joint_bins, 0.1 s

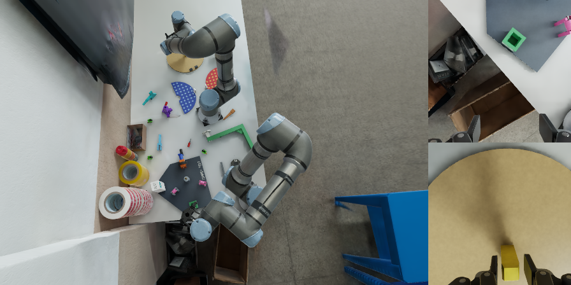R joints -167 -100 -123 -46 90 -82, -23 -786 54, 0 -1 -100, 9 -100 1, 32. L joints -65 -58 -121 -91 90 85, 297 299 272, 0 -1 -100, -87 -50 1, 66. Camera 219 244 1429, -11 -24 -96, -91 42 0

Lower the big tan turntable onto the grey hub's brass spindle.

128 127 128 129 128 128 94 128 128 128 128 128 128 193
